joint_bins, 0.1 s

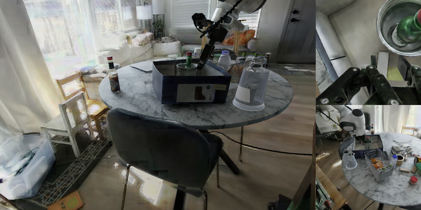R joints -14 12 6 -130 41 149 119, 579 -40 135, 27 32 -91, 33 -92 -23, 39. Camera 258 610 336, 58 -66 -47, -77 -64 -5

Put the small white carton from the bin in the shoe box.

127 121 127 130 123 120 135 146
